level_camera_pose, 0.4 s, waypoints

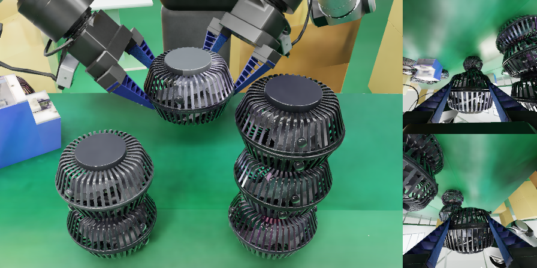R -74 377 577, 65 76 -7, 11 0 99, 86. L 30 375 606, -52 76 -39, 60 0 -80, 86. Camera 596, 0 63 77, 100 0 0
R481594394565576493511500599086 L507594402448576461560500420086

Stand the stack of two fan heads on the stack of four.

R469584382565575488518500598085 L494584388446576464554499416086
